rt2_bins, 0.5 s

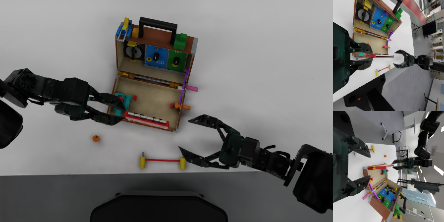R 377 -58 66, 32 88 -34, 94 -34 0, 72. L 423 107 102, -11 -71 -69, -98 18 -2, 15. Camera 303 -1 843, 17 -1 -98, 2 -100 2

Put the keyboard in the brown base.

0 128 128 128 128 128 128 62 129 128 126 125 127 133 255
